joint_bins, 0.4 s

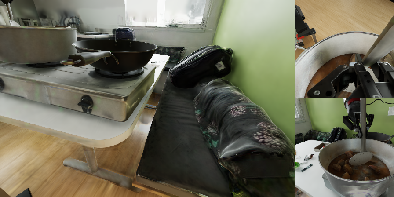R joints -4 23 36 -92 27 87 56, 412 385 365, -65 36 -67, 48 87 0, 21. Camera 259 -478 287, 71 50 -50, 60 -80 5

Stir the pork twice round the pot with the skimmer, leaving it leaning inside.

129 129 127 127 127 130 126 0
